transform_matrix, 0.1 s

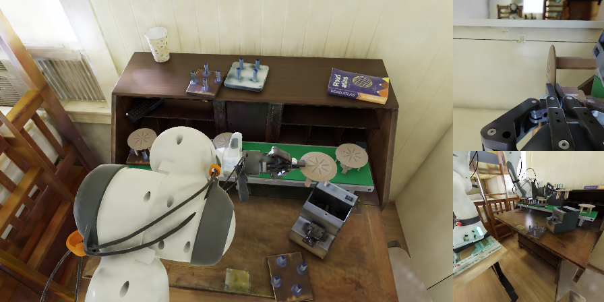R 478 -416 259, -18 -98 7, -1 -7 -100, 5. Camera -18 -202 947, 64 -1 -77, -6 -100 -4
matrix: -0.983 -0.013 -0.181 0.478 0.181 -0.071 -0.981 -0.416 0.000 -0.997 0.072 0.259; gripper: 0.005

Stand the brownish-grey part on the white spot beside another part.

matrix: -1.000 -0.001 -0.007 0.522 0.008 -0.016 -1.000 -0.442 0.001 -1.000 0.016 0.243; gripper: 0.000
